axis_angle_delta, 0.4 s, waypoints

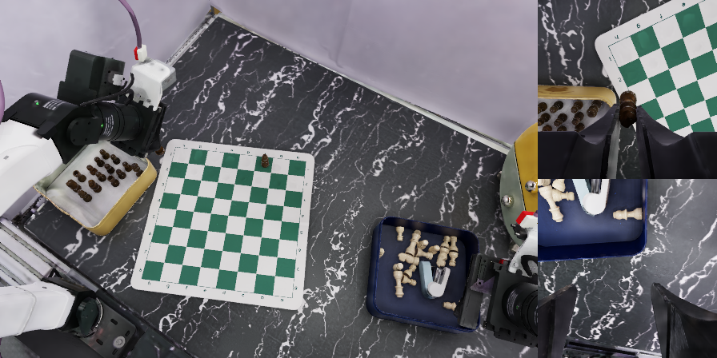R 355 -253 157, 31 10 -95, 31 -95 0, 69. L 321 367 147, 58 2 -81, 3 -100 0, 15. Camera 143 -8 768, 33 22 -92, 54 -84 -1

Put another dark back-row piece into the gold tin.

right position: 0.0 0.0 0.0; rotation: -0.43 0.89 0.15 0.1; gripper: 7.0
left position: -5.8 6.3 -5.1; rotation: 0.17 -0.46 0.87 1.7; gripper: 0.0
